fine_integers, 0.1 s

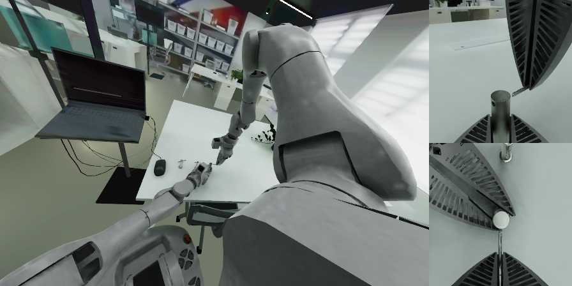R 371 -487 73, 0 0 -100, 91 -41 0, 3. L 390 -441 27, 40 -84 -36, -90 -43 0, 19. Base. Head -38 45. Camera 51 -15 659, 53 -59 -61, -53 -79 31
37078,-48698,7319,26395,17016,-30,259,38962,-44077,2718,18474,-11661,12643,1894,0,0,0,-6609,7915

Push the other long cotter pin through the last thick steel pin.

37253,-48523,7311,26395,17016,-30,0,38982,-44073,2732,18474,-11664,12644,0,-8,2,-1,-6609,7896
